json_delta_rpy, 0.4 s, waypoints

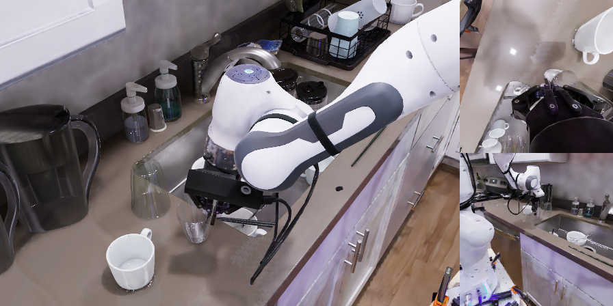R 503 241 60, 15 12 -98, 76 62 20, 5. Camera -15 687 768, 56 -54 -62, -69 -72 0

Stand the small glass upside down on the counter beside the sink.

{"arm": {"position": {"x": -1.0, "y": -1.7, "z": -2.4}, "rotation": {"roll": -0.2, "pitch": 0.5, "yaw": 0.0}, "grip": 0.37}}
